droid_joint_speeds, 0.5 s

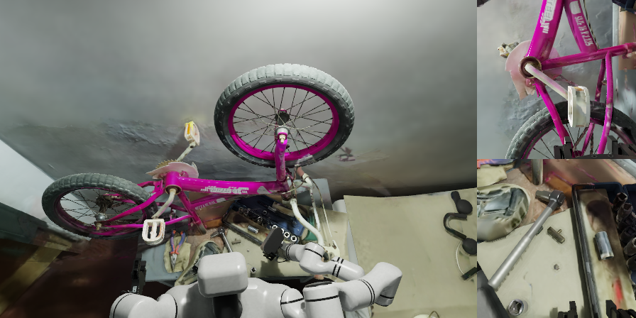R joints 8 80 -141 -118 -146 -50 188, 225 -152 79, 25 33 -91, 81 -59 0, 40. L joints 79 -73 133 118 157 -52 -84, 159 295 313, 97 2 -26, -26 -1 -97, 50. Camera -19 -33 1398, 45 -1 -89, -5 -100 -1

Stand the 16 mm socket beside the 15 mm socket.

[0.01, -0.04, 0.16, 0.17, 0.15, 0.04, 0.05, 0.36, 0.00, 0.00, 0.00, 0.00, 0.00, 0.00, 0.00, 0.20]
